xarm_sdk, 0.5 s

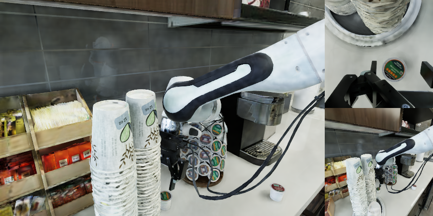R 605 254 104, -12 31 -94, 96 29 -3, 69. Camera 179 529 528, 80 -52 -31, -55 -84 -1
arm.set_servo_cartesian([605.2, 254.3, 104.3, -178.4, -19.1, 106.5])
arm.set_gripper_position(667)

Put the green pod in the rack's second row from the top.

arm.set_servo_cartesian([607.9, 246.5, 65.5, -179.6, -19.2, 107.8])
arm.set_gripper_position(671)
